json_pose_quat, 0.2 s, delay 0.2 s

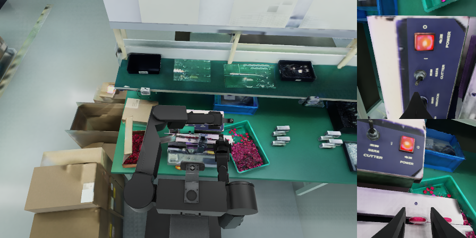R 411 -201 279, 89 -13 -44, -2 -97 25, 28. L 502 -130 343, 47 2 -88, -88 -1 -47, 0. Camera -180 45 1502, 51 2 -86, 6 -100 1
{"right": {"position": [0.411, -0.201, 0.279], "rotation": [0.112, 0.848, 0.056, 0.515], "gripper": 0.028}, "left": {"position": [0.502, -0.130, 0.343], "rotation": [0.174, -0.691, 0.681, -0.165], "gripper": 0.000}}

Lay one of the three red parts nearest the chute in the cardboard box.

{"right": {"position": [0.384, -0.208, 0.312], "rotation": [0.112, 0.851, 0.055, 0.510], "gripper": 0.029}, "left": {"rotation": [0.175, -0.691, 0.681, -0.165]}}
